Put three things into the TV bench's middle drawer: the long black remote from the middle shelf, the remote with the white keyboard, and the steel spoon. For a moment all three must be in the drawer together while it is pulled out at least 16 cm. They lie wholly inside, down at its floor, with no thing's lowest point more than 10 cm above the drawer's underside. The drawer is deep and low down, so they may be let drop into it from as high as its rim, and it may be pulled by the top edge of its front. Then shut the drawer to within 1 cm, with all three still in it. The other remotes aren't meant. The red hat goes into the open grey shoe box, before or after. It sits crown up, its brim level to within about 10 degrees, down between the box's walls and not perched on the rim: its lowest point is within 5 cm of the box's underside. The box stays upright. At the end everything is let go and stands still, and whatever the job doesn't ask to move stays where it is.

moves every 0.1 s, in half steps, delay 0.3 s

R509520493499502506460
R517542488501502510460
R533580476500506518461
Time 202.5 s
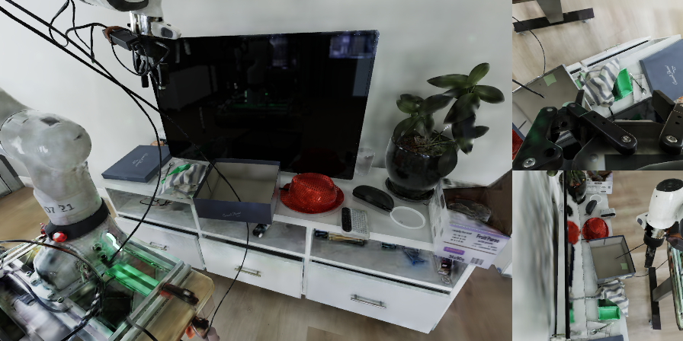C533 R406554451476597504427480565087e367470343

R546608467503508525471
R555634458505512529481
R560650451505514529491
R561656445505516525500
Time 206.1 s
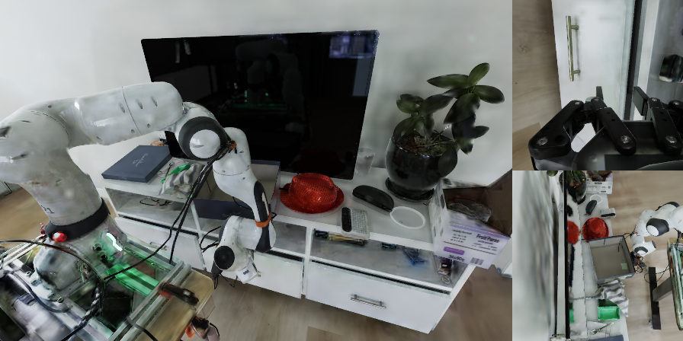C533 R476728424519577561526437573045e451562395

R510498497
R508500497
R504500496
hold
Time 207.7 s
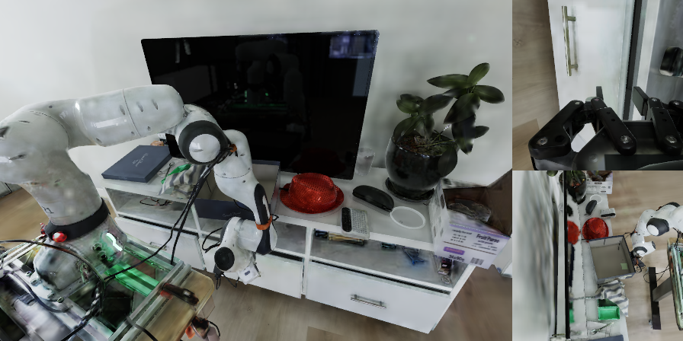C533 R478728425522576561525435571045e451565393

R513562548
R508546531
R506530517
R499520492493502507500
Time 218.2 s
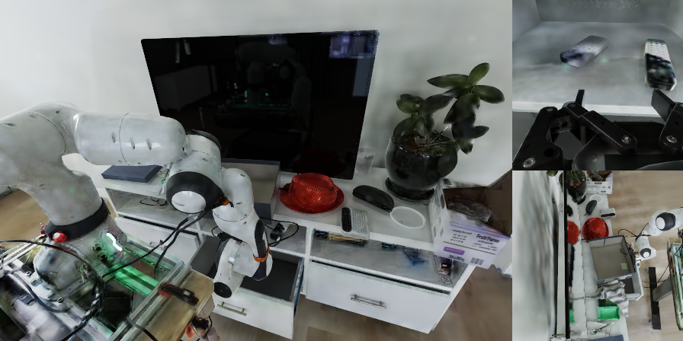C533 R477718441527535590596501471087e453577370

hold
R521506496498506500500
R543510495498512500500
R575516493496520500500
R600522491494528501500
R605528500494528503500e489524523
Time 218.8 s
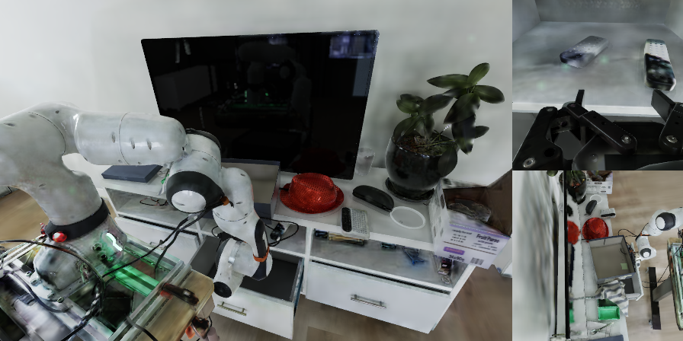C533 R478718441528535589595501469087e453576370

R600532509493526505500e486528533
R575534527493518507500
R554538542491510507500
R537536549493506507500
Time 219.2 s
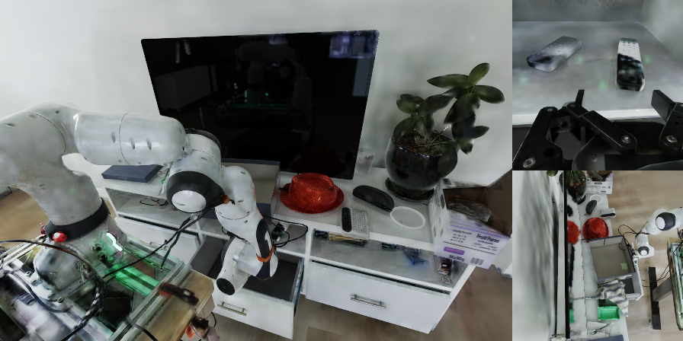C533 R493718439541536584590499457087e453577371

R527536549493504507500
R523534545493504507500e477530556
R523534541493502505500e475528556
R521532541493502505500
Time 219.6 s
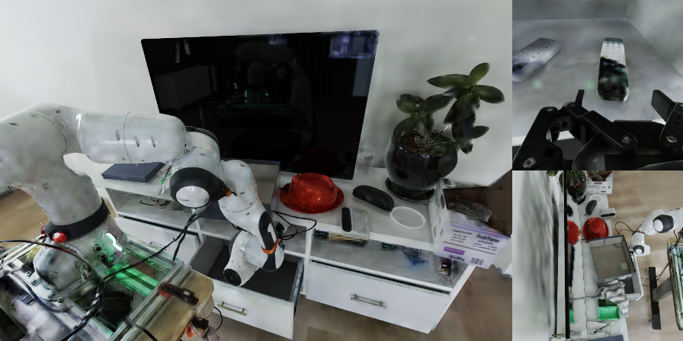C533 R500719445543540581589499454087e452577377

R518532538491500505500
R513530526493500505500
R509528513496500504500
R506526503
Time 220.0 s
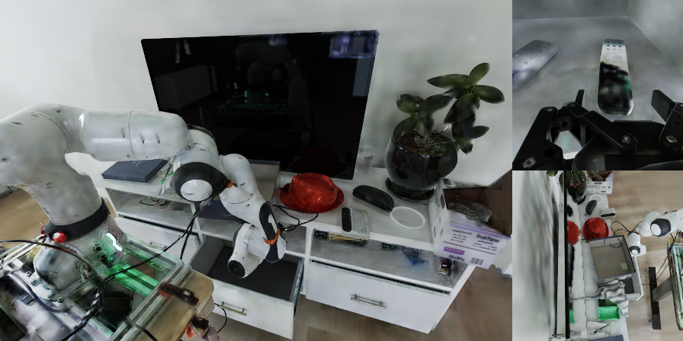C533 R503721451543542580588499453087e451578382

R504526498
R502526498
R502524500
R502520502
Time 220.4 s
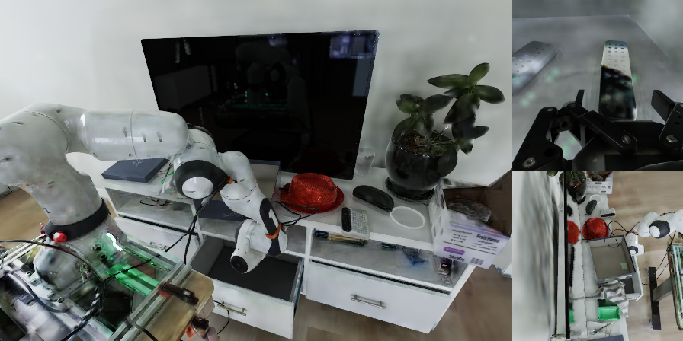C533 R504721452542543580589499453087e450579384

R502514504
R502508504
hold
hold
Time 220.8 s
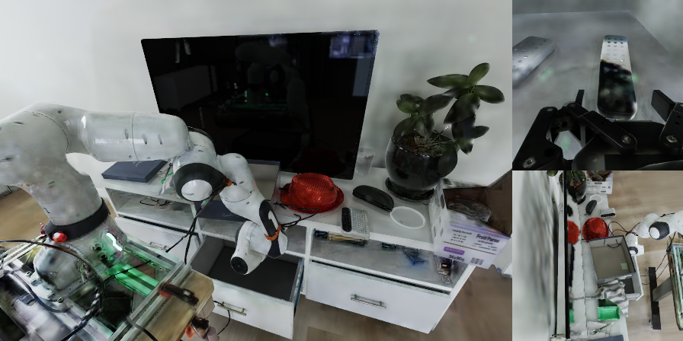C533 R504724452542544579588500453087e449581385

hold
R500498496
hold
hold
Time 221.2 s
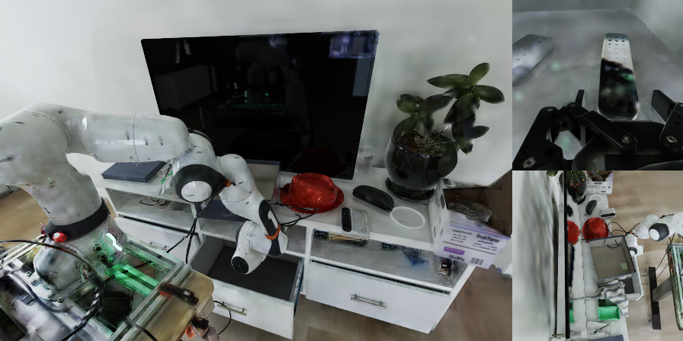C533 R504724452542544579588500453087e448582385

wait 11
R500496500
R500496500500502500460
R500496500500502500460
R502496500500500500460
R502496502500500500460
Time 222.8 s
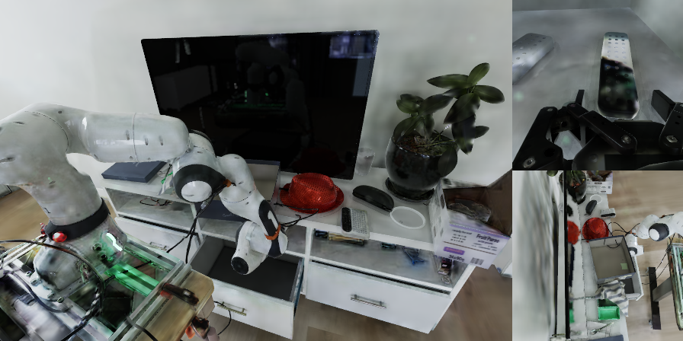C533 R504725452542544579588500453084e448582385

R502496502500500500460
R500498500500500500460
R500500500500500500460
R500500500500500500460
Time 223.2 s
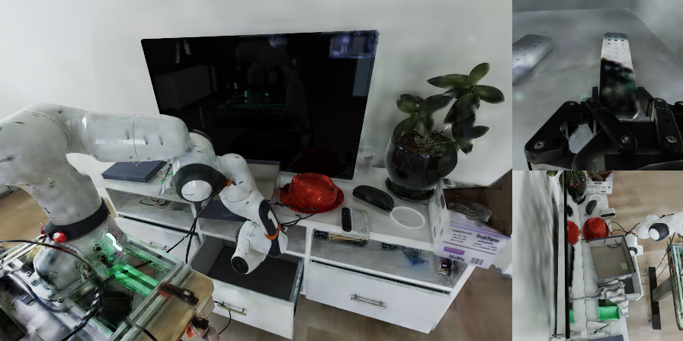C533 R504724452542544579588500453051e448582385

R500500500500500500460
R488494479502498498490
R477488457
R458484425507486493490
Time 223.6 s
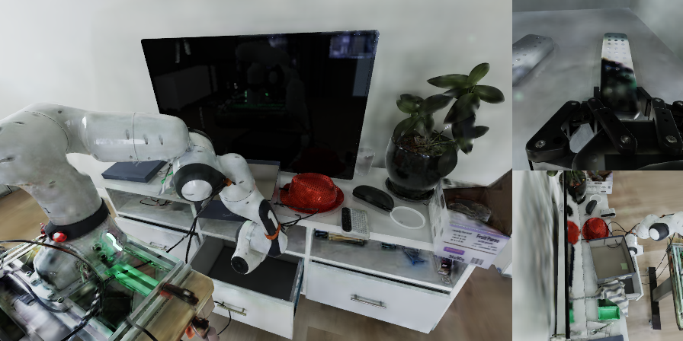C533 R504724452542545579588500453051e449581385

R443478401512476487490
R431476383514464482490
R424476376516456480490e510500445
R422474376512450485490e507496455
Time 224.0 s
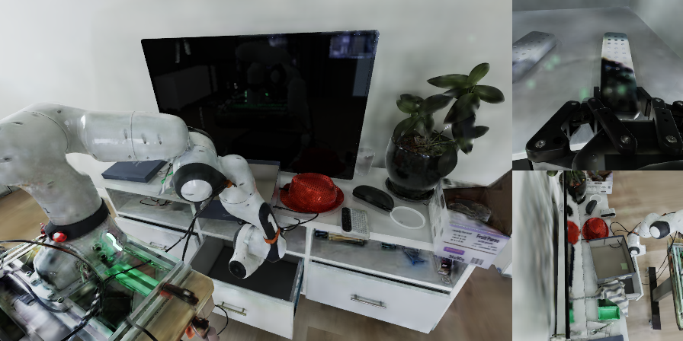C533 R500724444540543581590500456051e450580381

R423474380505446489490
R429474385496442498490
R437470386490440503490
R447472397481442510490
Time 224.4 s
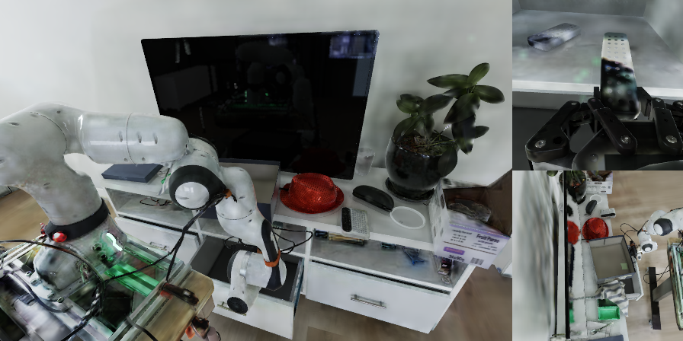C533 R489721423524536590597495476051e452579372

R454476410476446515490
R458494443472454515490e509464529
R457512471468460514490e505474541
R459542503465470508490
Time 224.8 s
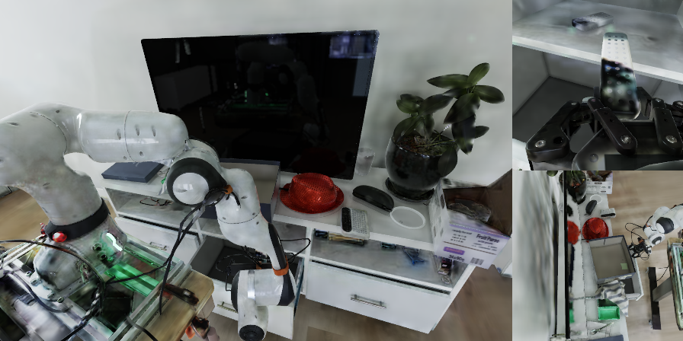C533 R482719402497546589600497504051e454575370

R461566526461476504490
R464580546462482500490
R469584561464486498490
R479574556472492497490e479526556
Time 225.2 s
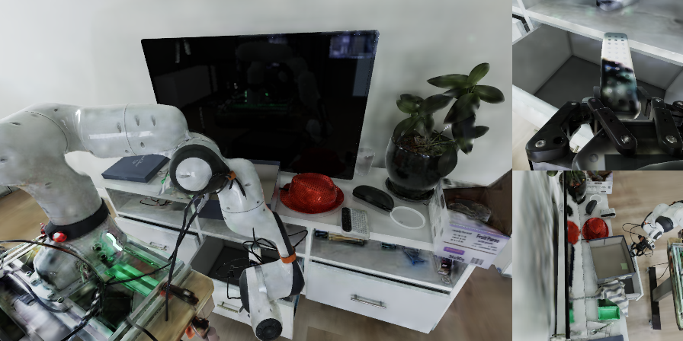C533 R478722398486558581599501516051e454572374

R487562545480496496490e482528534
R495542526488498497490
R505528511
R510522503
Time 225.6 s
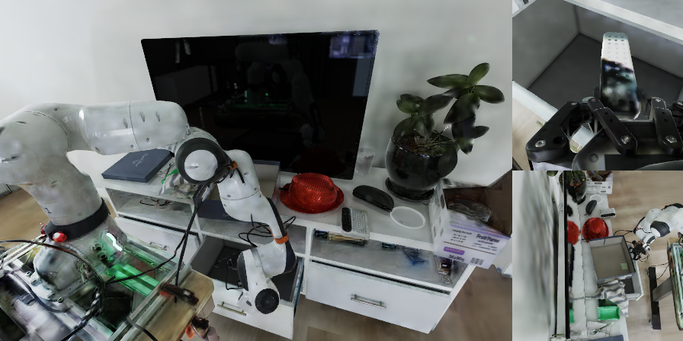C533 R473732406483570570598503521051e453573383

R509518505
R509518507
R509518507
R507516507
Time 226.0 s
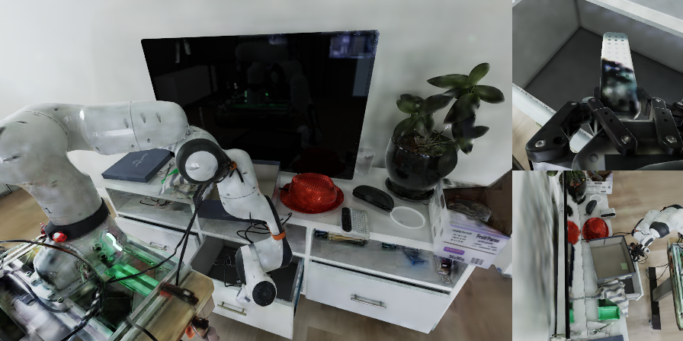C533 R473733407483572568598503521051e452574384

R504514504
R502510504
R500504502
hold
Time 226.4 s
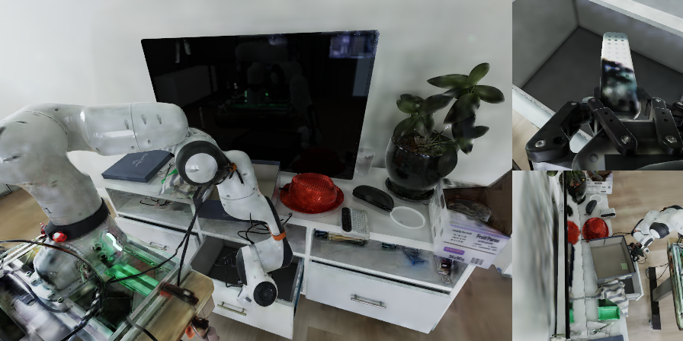C533 R474735407484572568598502521051e452575384

hold
hold
hold
hold
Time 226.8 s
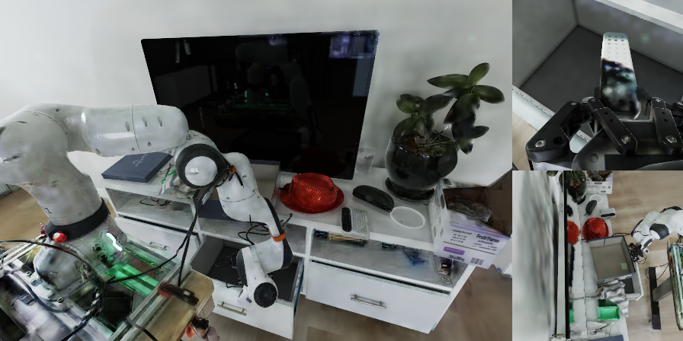C533 R474736408484572568598502521051e451576384

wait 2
R498496498
R500496498500500500529
R500494498500500500529
R500494498500500500529
R500492498500500500522
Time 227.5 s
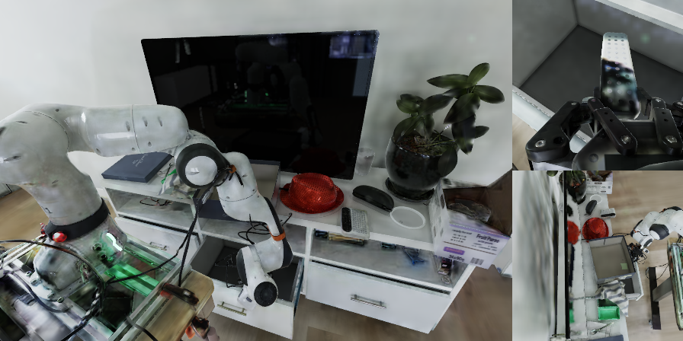C533 R474736408484572568598502521051e451576384

R500492498500500500512
R498492500e508490487
R508474497503498492500e514474482
R519458494506496485500
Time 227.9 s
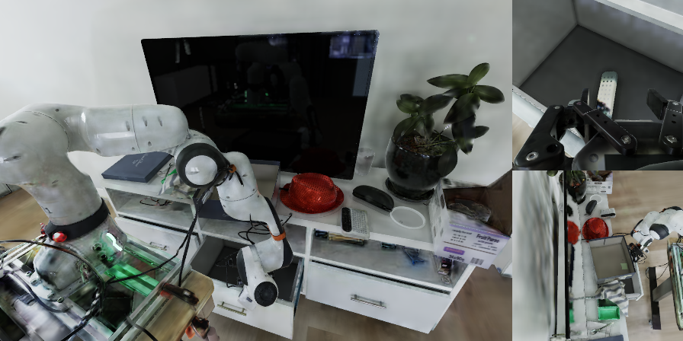C533 R475735408484572568598502521080e451576384

R546430489510492469500
R568410486513492457500
R601394483515494443500
R621388482516496433500
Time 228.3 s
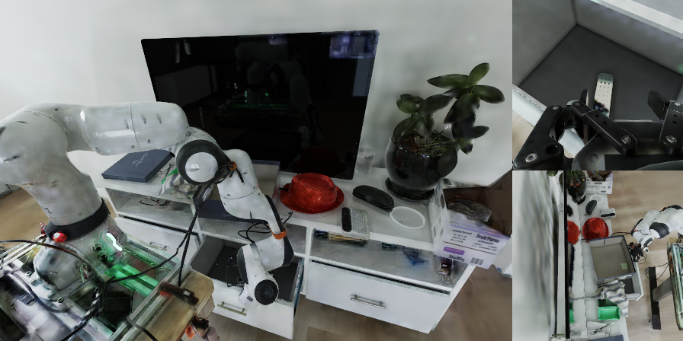C533 R478731407488572568597495523080e453570383

R637392482512498429500
R645398482510500427500
R647404483509502424500
R647406483507502424500
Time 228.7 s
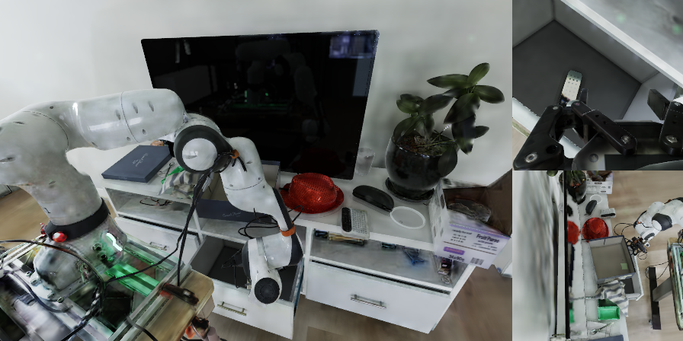C533 R495718404505569572592468524080e456562379

R643402478507502424500
R642394474509502424500
R643386468509502423500
R641380462507502420500
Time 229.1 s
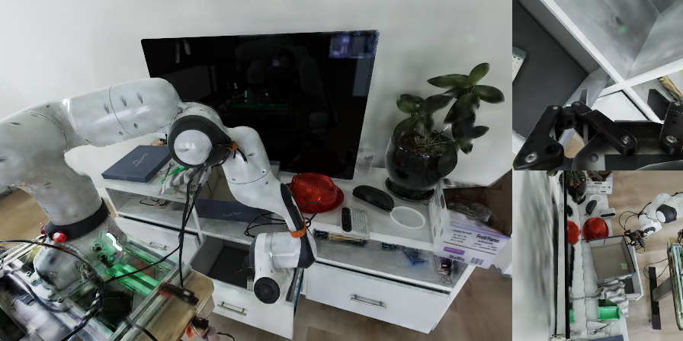C533 R520702401533559573572434521080e458554372

R632378459507502422500
R624378458505502424500
R603392462504502434500
R588406466503502442500
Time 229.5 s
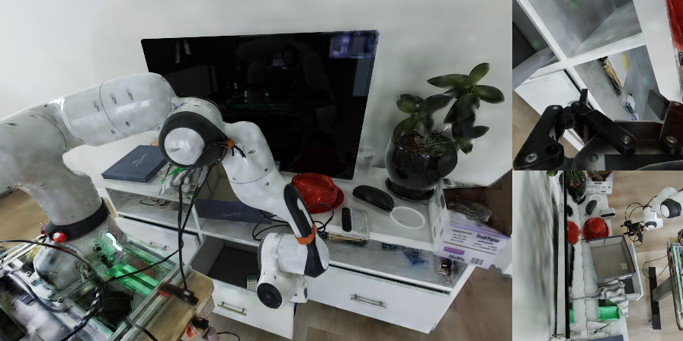C533 R537687397550543575548414518080e459550366

R565430473501502456500
R549448479502502466500
R532468488501502476500
R519480490502502482500
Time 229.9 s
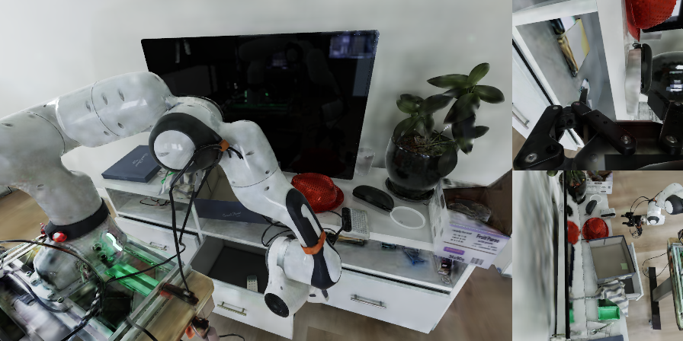C533 R551672392561526575522404516080e459549361

R513488493502500486500
R511492491501500488500
R511494491501502490500
R511494491501502490500
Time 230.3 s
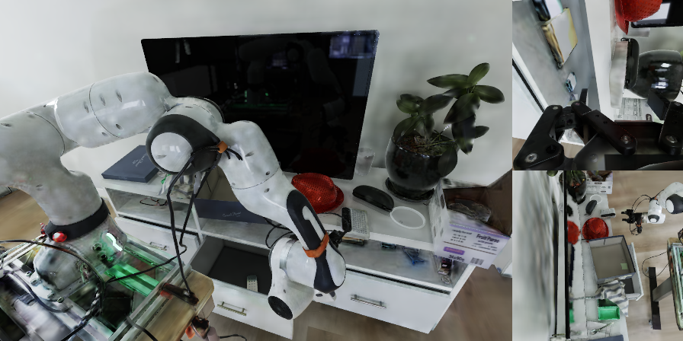C533 R553670392562523575517403515080e458549359

R509496491501502492500
R505500493
R502504496
R500506502
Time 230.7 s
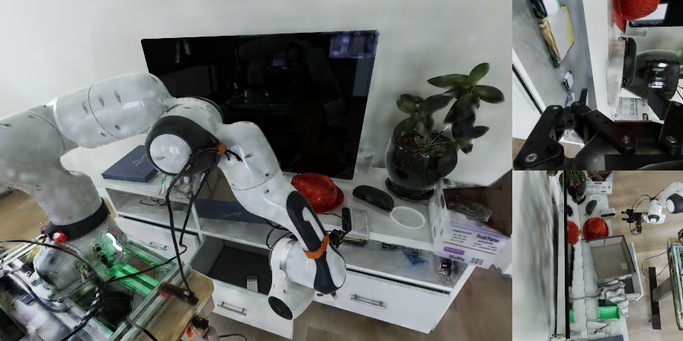C533 R554668391563521574514402515080e458549358

R500506504
R500502504
hold
hold
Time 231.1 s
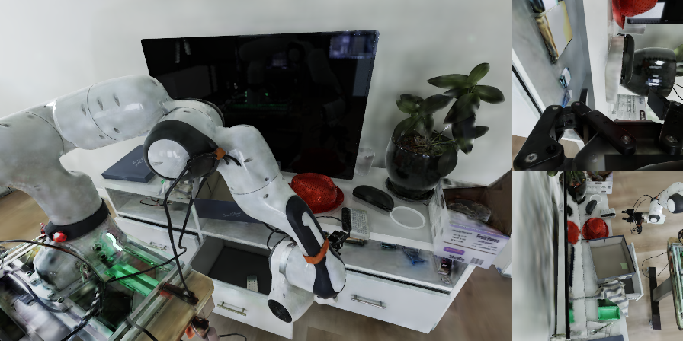C533 R555669390564519574513402515080e458550357

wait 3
R510502519502500498500
R524502537504500496500
R542506557507502495500
R556512571509504493500
R564518574507506495500
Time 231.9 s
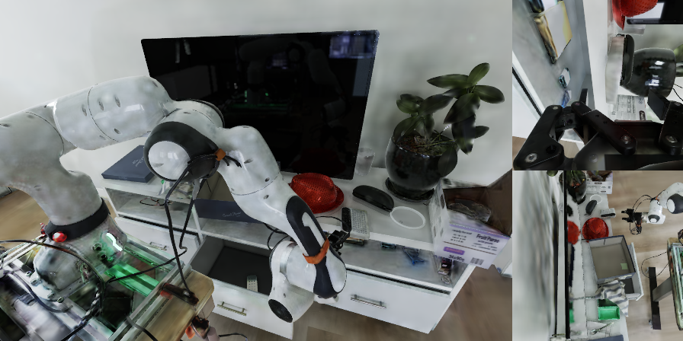C533 R556668392564518575512402514080e458551358

R566526572504506496500
R560526557
R553522544
R538518522502504504500
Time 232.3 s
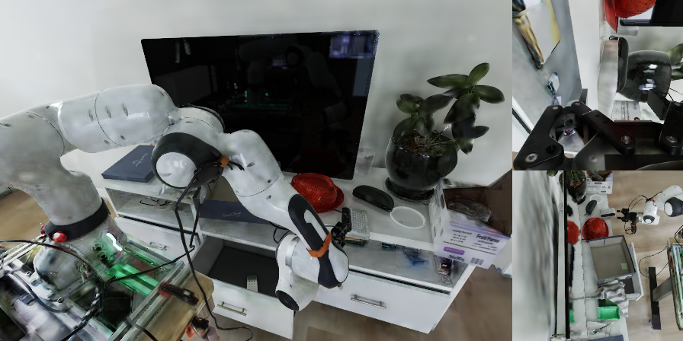C533 R563668404565512575507401510080e458558361

R527514509502504504500
R518512500501504506500
R514512498501504506500
R510510499501504506500
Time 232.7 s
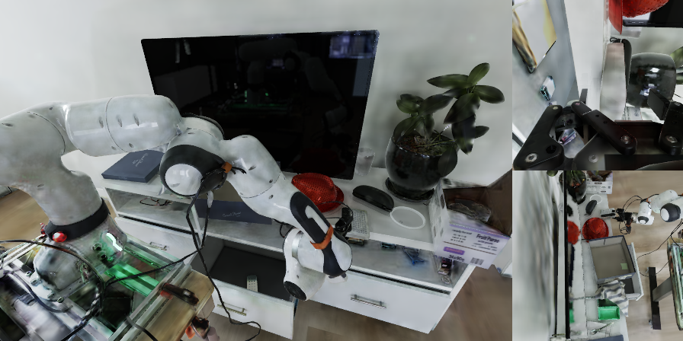C533 R567670408565511575506401510080e457563364

R508510499501504506500
R506508501502504504500
R504506502
R502504502
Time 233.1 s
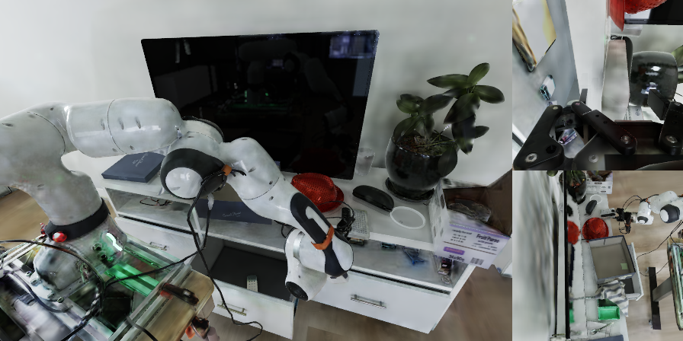C533 R568670408566511575507401509080e457565364

hold
hold
hold
hold
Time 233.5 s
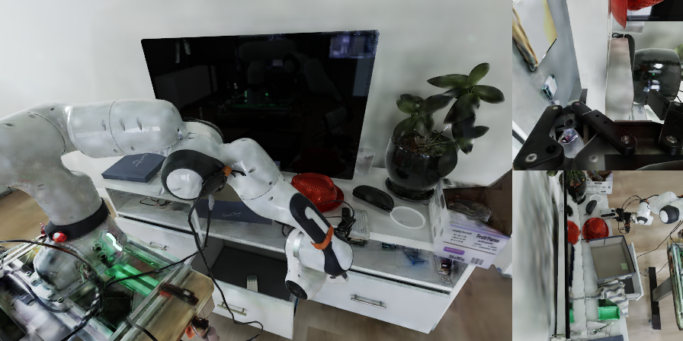C533 R569671408566512574508401509080e457565365

R500498498498500500460
R500498500498500500460
R500498500498500500460
R500498502500500500460
R498498502500500500460
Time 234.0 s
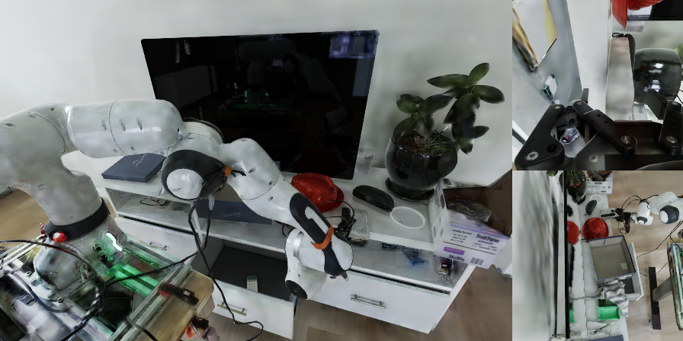C533 R569671408566512574508401509061e457565365

R498498502500500500460
R498498500500500500463
R498498500500500500472
R496502500498500502473
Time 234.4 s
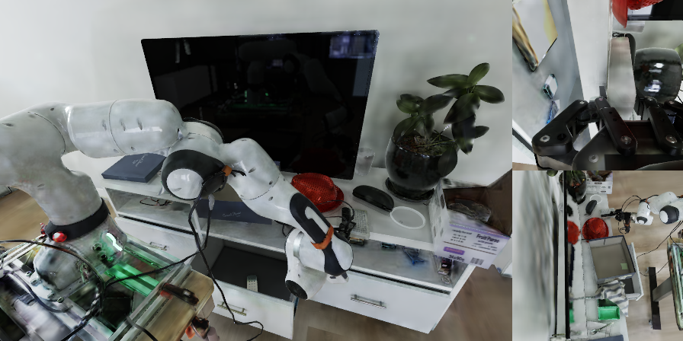C533 R569671408567512574508401509028e457565365

R496504500498500502473
R496504500
R496504500
R496504500
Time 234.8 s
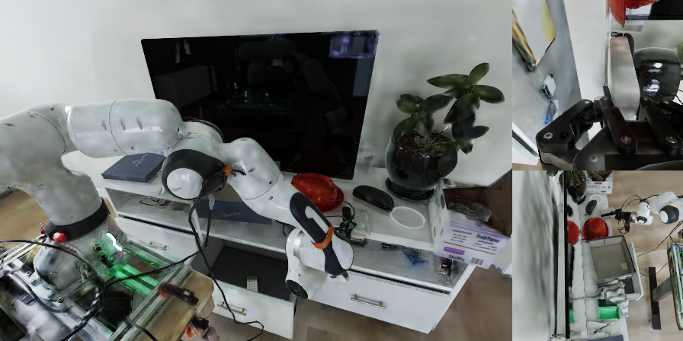C533 R570670408567512574508401509027e457565365

R496504500
R496504500
R496504500
R496504500
R496504500
R496504500
R496506500
R496506500
R496506500
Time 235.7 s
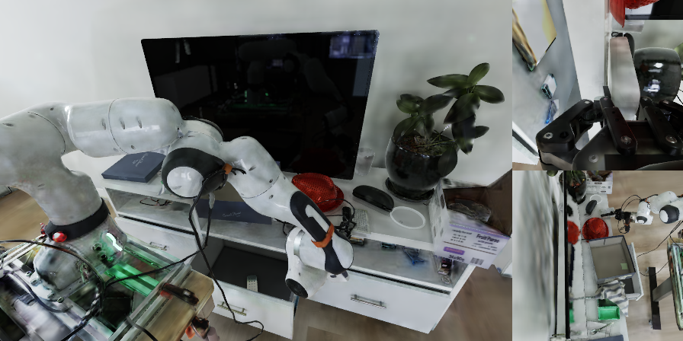C533 R570670408567512574508401509027e457564365

R489484491
R482462482
R473440457
R467422436
R466420408
R468418390507498493490
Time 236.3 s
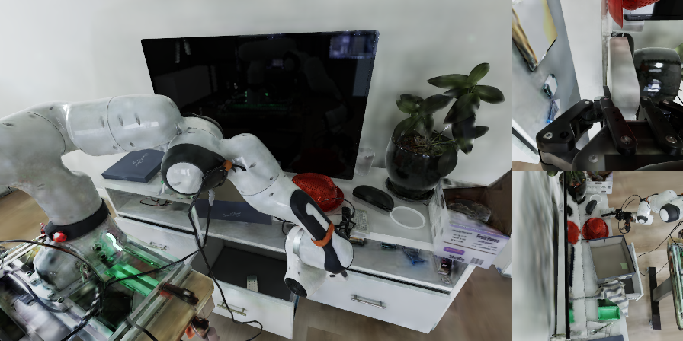C533 R568669407566515573510401510027e458560364

R468428394509496491490
R466442408509494493490
R455466438504490496490
R446484464502486500490
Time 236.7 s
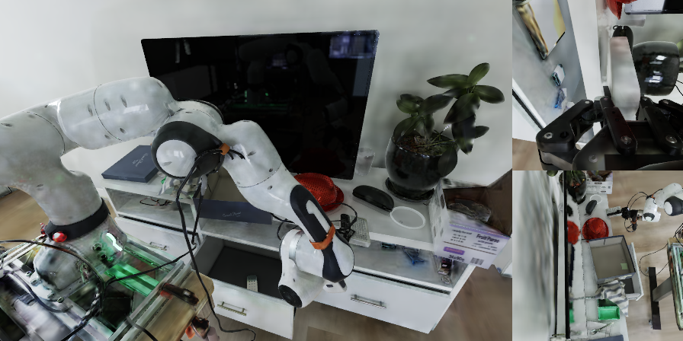C533 R562665391567520572514402514027e458550360

R424512497495480506490
R407532518491474509490
R395552540486470513490
R389566558480468516490
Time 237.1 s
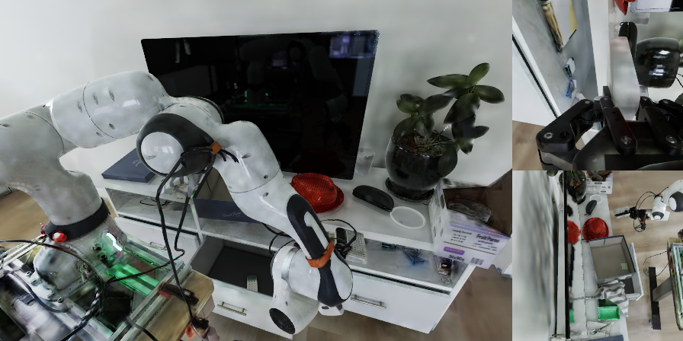C533 R553669379563526573518404519027e458547356

R391576572478468518490
R392582582476468517490
R398584585476468515490
R402590581476468515490
